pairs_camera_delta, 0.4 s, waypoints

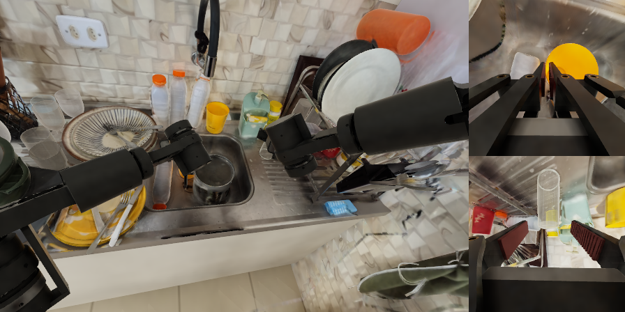R 150 -70 734, 7 -25 97, -95 -30 0, 76. L -212 9 785, -26 18 95, 93 -20 29, 5. Camera 721, 21 -65 -73

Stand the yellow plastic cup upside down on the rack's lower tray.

R: position x=-20 y=+12 z=-30 rotation rx=-6.0 ry=-4.4 rz=+16.6 grip=-1 | L: position x=+11 y=-42 z=-47 rotation rx=+0.0 ry=+0.3 rz=+0.3 grip=-5
